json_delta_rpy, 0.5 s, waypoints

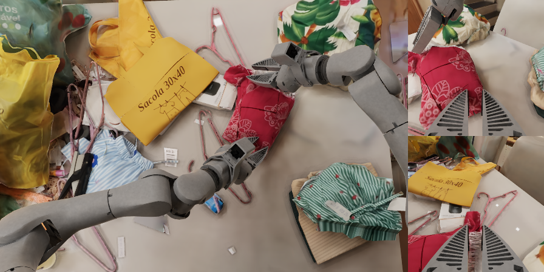R 604 -75 92, 29 65 -70, 91 -41 0, 28. L 396 -87 61, 48 -52 -70, -73 -68 0, 29. Camera 175 -27 1056, 24 9 -97, 2 -100 -9

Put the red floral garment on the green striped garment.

{"right": {"position": {"x": 0.9, "y": -0.5, "z": -2.2}, "rotation": {"roll": 0.0, "pitch": -0.2, "yaw": 0.0}, "grip": 0.00}, "left": {"position": {"x": -0.1, "y": -0.1, "z": -2.4}, "grip": 0.00}}
